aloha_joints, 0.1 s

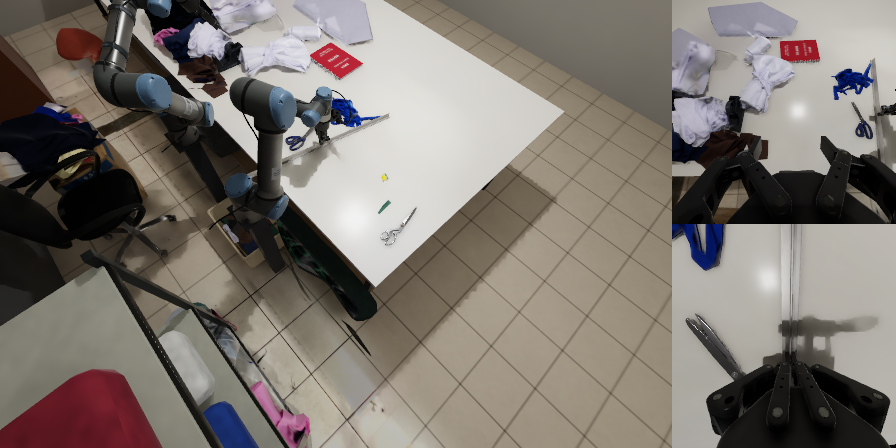R joints -67 -112 -114 -48 93 33, 520 -219 29, -8 1 -100, -19 -98 0, 3. L joints -45 -54 -110 -85 70 40, 374 365 436, 48 0 -88, 1 -100 0, 88. Camera -187 -1091 1300, 31 32 -89, 74 -67 2
[-0.783, -0.936, -1.924, -1.479, 1.225, 0.702, 1.00, -1.174, -1.950, -1.982, -0.846, 1.617, 0.574, 0.04]

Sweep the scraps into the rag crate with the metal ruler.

[-0.783, -0.936, -1.924, -1.479, 1.225, 0.702, 1.00, -1.160, -1.986, -1.921, -0.883, 1.613, 0.474, 0.00]
